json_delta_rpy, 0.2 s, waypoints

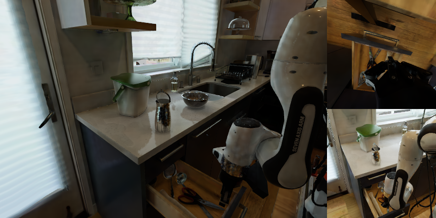R 293 180 -137, 7 3 -100, -24 97 1, 0. Camera 167 664 419, 62 -69 -37, -74 -67 1

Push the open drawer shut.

{"arm": {"position": {"x": -40.1, "y": 44.6, "z": 0.0}, "rotation": {"roll": -0.3, "pitch": 0.2, "yaw": -0.9}}}
